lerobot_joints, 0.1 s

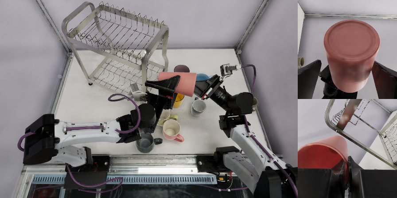R joints 6 52 21 51 -43 76, 248 -138 315, 61 75 26, 53 -13 -84, 4. L joints -74 83 52 36 -51 -89, 226 -82 331, 92 -38 6, -4 6 100, 91. Camera -126 2 848, 50 2 -87, 0 -100 -2
{"right_j1.pos": 6.3, "right_j2.pos": 52.2, "right_j3.pos": 21.3, "right_j4.pos": 51.3, "right_j5.pos": -43.4, "right_j6.pos": 75.5, "right_grip.pos": 5, "left_j1.pos": -74.1, "left_j2.pos": 83.1, "left_j3.pos": 51.6, "left_j4.pos": 35.8, "left_j5.pos": -51.4, "left_j6.pos": -88.8, "left_grip.pos": 100}

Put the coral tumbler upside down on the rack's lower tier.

{"right_j1.pos": 6.4, "right_j2.pos": 52.3, "right_j3.pos": 21.4, "right_j4.pos": 51.9, "right_j5.pos": -43.8, "right_j6.pos": 75.3, "right_grip.pos": 0, "left_j1.pos": -74.0, "left_j2.pos": 83.4, "left_j3.pos": 53.0, "left_j4.pos": 36.4, "left_j5.pos": -50.9, "left_j6.pos": -87.9, "left_grip.pos": 100}
